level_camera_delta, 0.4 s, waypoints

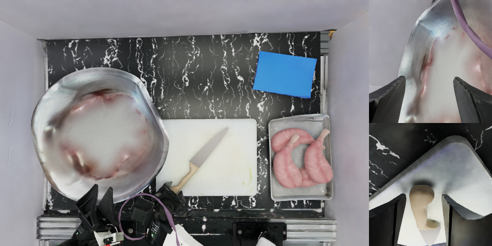R -49 819 -278, 1 100 0, -75 1 67, 50. L -266 673 -235, 56 15 82, 37 84 -40, 65. Camera 852, -1 100 -2, 100 1 0

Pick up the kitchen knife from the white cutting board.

R502504500499500500481 L500500500500500500499
